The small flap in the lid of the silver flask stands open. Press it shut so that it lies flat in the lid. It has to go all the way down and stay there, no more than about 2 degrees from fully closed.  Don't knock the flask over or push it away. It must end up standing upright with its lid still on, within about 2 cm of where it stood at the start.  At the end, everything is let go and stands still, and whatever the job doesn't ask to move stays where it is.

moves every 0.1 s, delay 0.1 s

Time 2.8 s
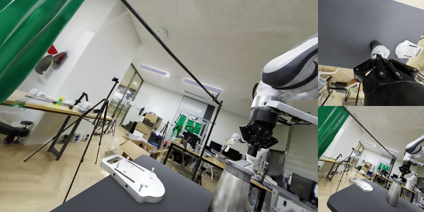C491 R589492351499600500400499504000e604383239

R502502510
R502500508
R502499507
R502498506
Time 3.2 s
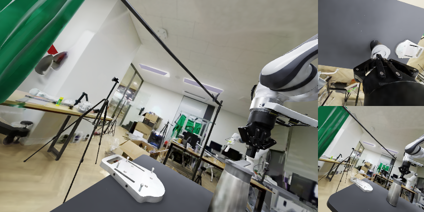C491 R589492352499600500400499504000e605384240

R502498506
R501499505
R501500503
hold
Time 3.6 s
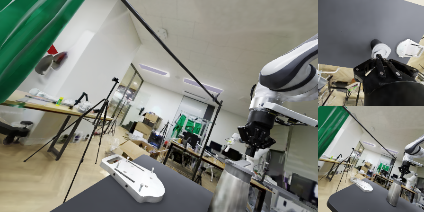C491 R590492353500600501400500505000e605384241

hold
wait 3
R498501500
R496503502
R495504503
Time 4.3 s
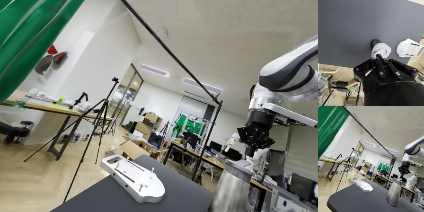C491 R589492353500600501400500505000e604385241

R496506503
R497508503
R498507503
R500508503
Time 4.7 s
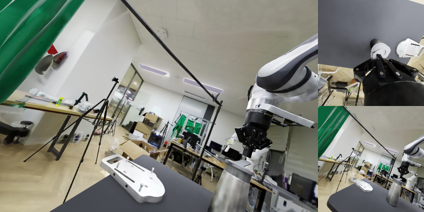C491 R588494354500600500400500505000e604386242

R501509503
R501508503
R502509503
R503509504
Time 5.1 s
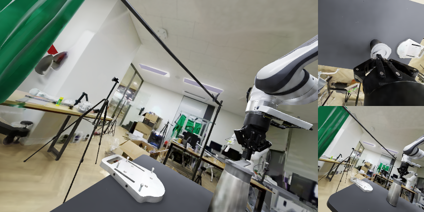C491 R588496354500600499400500505000e604386244

R503509504
R503509503
R504510503
R504509503
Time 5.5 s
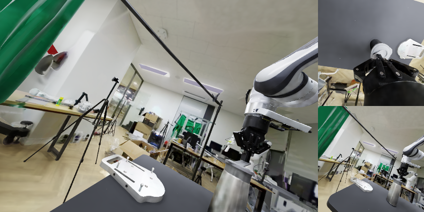C491 R588499354500600499400500505000e604387245

R505510503
R505510502
R504509502
R504510501
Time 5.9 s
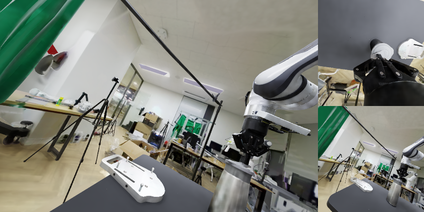C491 R588501355500600499400500505000e605388246

R504510501
R504510501
R504511500
R503514500
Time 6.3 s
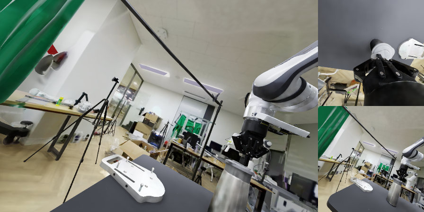C491 R588502355500600500400500505000e605388246

R503515500
R503518499
R503521499
R500500500
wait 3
R501489500
R501478500
R501462499500500500540
R501449497499500500540
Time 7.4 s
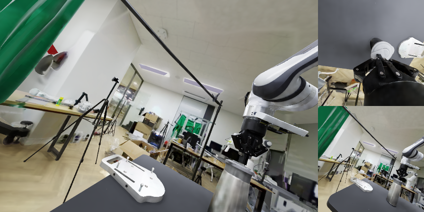C491 R589498357501600501400501505007e604387245

R500442494499500500540
R499441493499500501540
R498451492498500501540
R497461492498499502540
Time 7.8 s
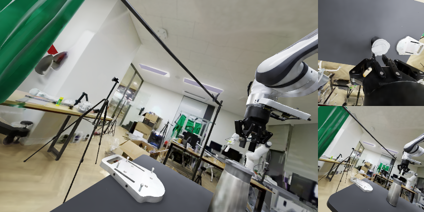C491 R590482357503600502400502505042e604385241

R496477493498499502540
R495488493498499503538
R495495493498499503529
R495497493498499503521
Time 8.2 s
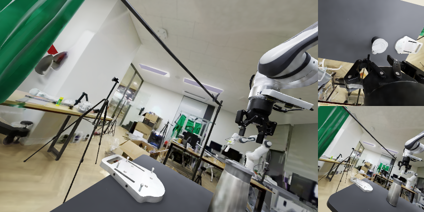C491 R590478357503600502400503505072e604384239

R495497493498499503512
R495497493498499503500
R497497494498499502500
R498497496
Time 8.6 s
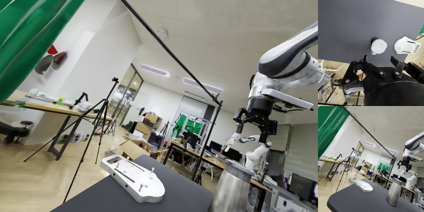C491 R589478356501600501400501505084e604383239

R500497497
R500498499
hold
hold
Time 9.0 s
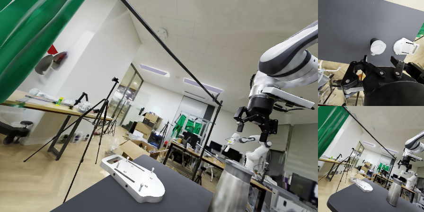C491 R588477355501600500400501505084e604383239

hold
hold
hold
hold
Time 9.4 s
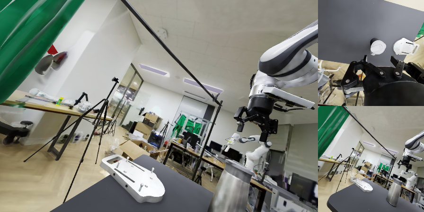C491 R588477355501600500400501504084e604383239

hold
hold
hold
hold
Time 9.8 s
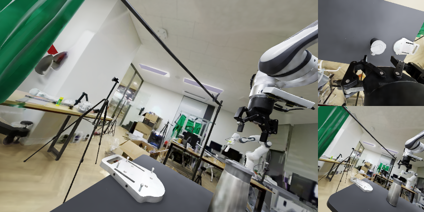C491 R588477355501600500400501505084e604383239

hold
hold
hold
hold
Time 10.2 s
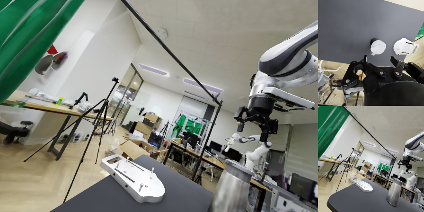C491 R588477355500600500400500505084e604383239

done
